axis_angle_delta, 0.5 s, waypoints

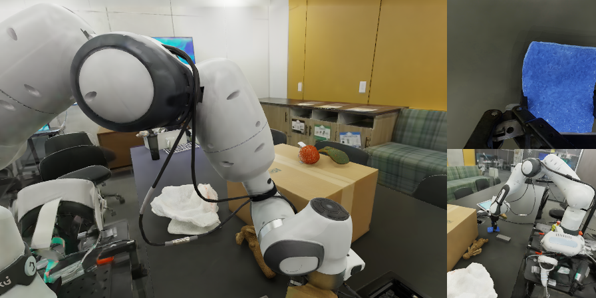R 611 -143 20, 6 9 -99, -63 77 3, 65. Camera 279 -438 607, 35 89 -30, 92 -38 -7

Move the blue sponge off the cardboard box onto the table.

position: 1.0 -0.1 -1.3; rotation: -0.26 -0.73 0.64 2.7; gripper: 2.5
